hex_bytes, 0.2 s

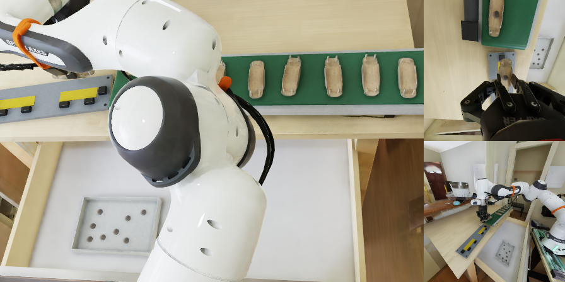R -440 743 653, -1 100 0, -2 0 -100, 32. Camera 848, -15 85 50, 98 17 0

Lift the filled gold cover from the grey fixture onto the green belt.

AC188E843805800891D49
